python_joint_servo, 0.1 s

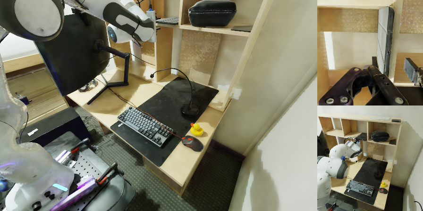R joints -34 24 44 -94 -160 155 54, 835 56 499, 100 -4 1, 1 2 -100, 48. Camera 91 -482 625, 61 46 -64, 58 -81 -2
arm.servo_j([-0.594, 0.416, 0.771, -1.634, -2.788, 2.697, 0.946])
arm.gripper.move(0.048)

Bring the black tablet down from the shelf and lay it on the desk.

arm.servo_j([-0.561, 0.459, 0.751, -1.582, -2.748, 2.706, 0.872])
arm.gripper.move(0.043)
